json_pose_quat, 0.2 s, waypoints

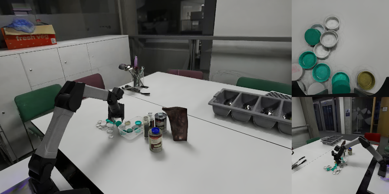R 506 164 37, 40 39 -83, 71 -71 1, 52. Camera -49 -652 640, 65 64 -41, 68 -73 -6
{"arm": {"position": [0.506, 0.164, 0.037], "rotation": [0.106, -0.883, -0.369, -0.271], "gripper": 0.052}}

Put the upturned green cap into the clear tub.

{"arm": {"position": [0.505, 0.164, 0.027], "rotation": [0.106, -0.884, -0.369, -0.265]}}
